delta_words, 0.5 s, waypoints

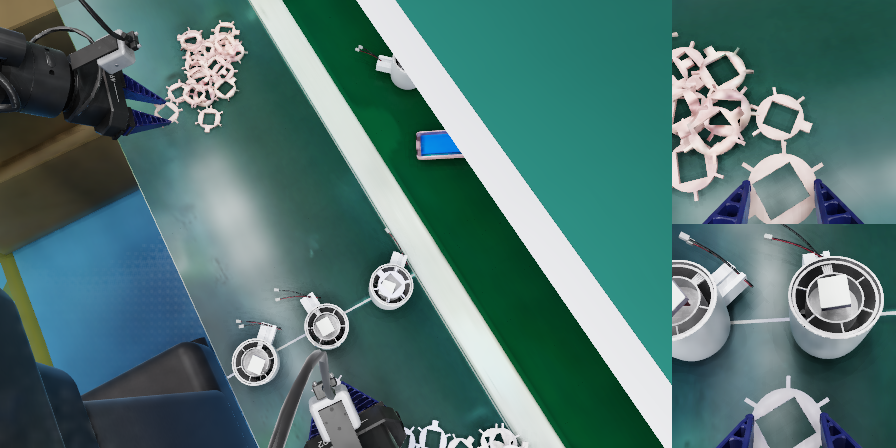R -5 675 -17, -32 72 62, 89 2 45, 36. L -272 682 402, 65 73 22, 32 0 -95, 36. Camera 745, 0 95 30, 100 0 0

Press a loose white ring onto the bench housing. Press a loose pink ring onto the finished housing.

R left 61 up 16 away 18 tipright 1 close 16 L right 58 up 6 near 74 cw 15 close 16
